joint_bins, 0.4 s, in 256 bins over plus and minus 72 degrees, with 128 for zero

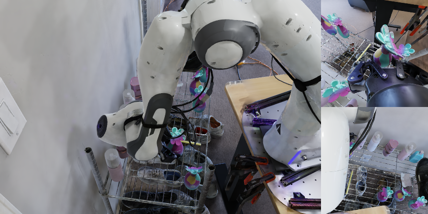R joints -5 48 -2 -116 -13 122 -10, 354 -93 -90, -67 -15 -73, -25 97 3, 62. Camera 448 477 856, -5 -64 -77, -100 8 -1

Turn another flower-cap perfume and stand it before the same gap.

143 124 125 118 95 142 120 65
